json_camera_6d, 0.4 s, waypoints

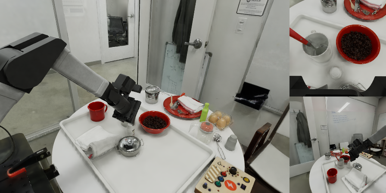R -76 116 752, 25 36 90, 90 25 -36, 47. Camera 590, 4 -87 -49
{"arm": {"position": [-0.076, 0.116, 0.752], "rotation": [0.354, -0.897, 0.265, 0.900, 0.250, -0.356], "gripper": 0.047}}

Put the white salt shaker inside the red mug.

{"arm": {"position": [-0.071, 0.136, 0.799], "rotation": [0.342, -0.900, 0.271, 0.908, 0.242, -0.342], "gripper": 0.049}}
